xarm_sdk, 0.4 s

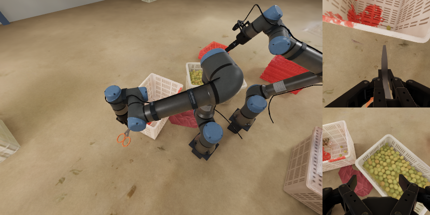R 376 -180 602, 49 15 -86, 26 -96 -2, 88. L 314 634 361, -5 -5 -100, -73 -68 7, 14. Camera -135 668 1096, 51 -31 -80, -52 -86 0
right.set_servo_cartesian([375.6, -179.6, 601.7, -179.0, -30.6, 14.8])
right.set_gripper_position(850)
left.set_servo_cartesian([314.3, 633.7, 360.8, 176.1, 0.0, -47.1])
left.set_gripper_position(136)

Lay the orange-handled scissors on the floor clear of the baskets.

left.set_servo_cartesian([246.4, 716.2, 326.5, 176.1, 0.0, -38.3])
left.set_gripper_position(3)
